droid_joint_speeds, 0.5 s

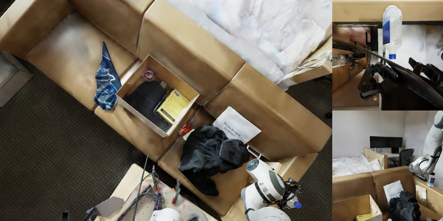R joints -31 33 5 -121 -103 116 154, 461 -445 420, -6 -94 -34, 100 -7 3, 85. Camera 411 292 1505, 6 4 -100, 55 -83 0

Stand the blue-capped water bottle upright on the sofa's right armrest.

[0.01, -0.03, 0.00, -0.02, 0.01, -0.01, -0.01, 0.00]
